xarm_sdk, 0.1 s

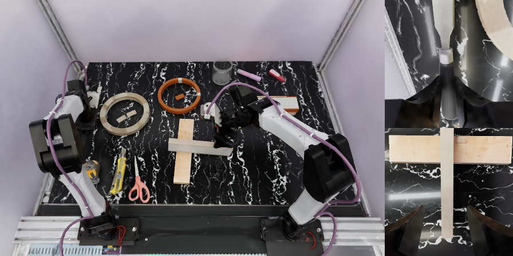R 288 -56 129, 2 72 -70, 100 -3 -1, 60. L 363 445 51, 26 22 -94, -5 -97 -24, 19. Camera -174 7 949, 52 2 -85, 1 -100 -2
right.set_servo_cartesian([288.4, -56.2, 128.6, -179.4, -45.8, 88.0])
right.set_gripper_position(587)
left.set_servo_cartesian([363.0, 445.0, 50.9, -165.5, -13.7, -6.5])
left.set_gripper_position(190)

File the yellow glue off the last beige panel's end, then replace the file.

right.set_servo_cartesian([288.4, -56.2, 128.6, -179.5, -45.8, 87.9])
left.set_servo_cartesian([360.2, 462.7, 38.3, -159.4, -13.2, -6.0])
left.set_gripper_position(0)
